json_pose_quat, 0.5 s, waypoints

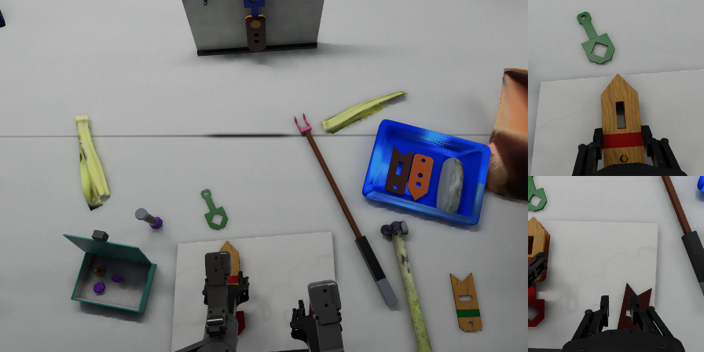R 430 -63 128, 58 10 -81, 16 -99 0, 24. L 480 103 56, 59 4 -81, 8 -100 1, 47. Camera 451 8 864, 30 3 -95, 2 -100 -2
{"right": {"position": [0.430, -0.063, 0.128], "rotation": [0.026, -0.947, -0.077, -0.309], "gripper": 0.024}, "left": {"position": [0.480, 0.103, 0.056], "rotation": [0.010, -0.950, -0.040, -0.310], "gripper": 0.047}}

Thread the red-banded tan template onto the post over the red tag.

{"right": {"position": [0.430, -0.063, 0.127], "rotation": [0.021, -0.948, -0.072, -0.310], "gripper": 0.025}, "left": {"position": [0.481, 0.104, 0.048], "rotation": [0.012, -0.950, -0.040, -0.311], "gripper": 0.002}}
